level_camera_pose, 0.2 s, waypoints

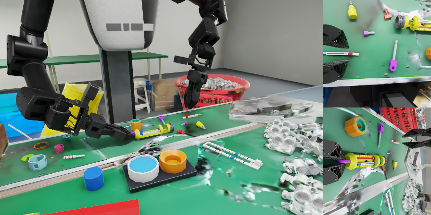R -117 346 644, 79 50 36, 41 2 -91, 6. L 118 308 852, -27 95 -12, -41 -1 91, 23. Camera 366, -1 34 94, 100 2 0
R471587411579550536541502409006 L530577463473595488459499591023

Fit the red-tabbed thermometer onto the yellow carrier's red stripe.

R471587411579550536541502409000 L530577463473596488459500591023
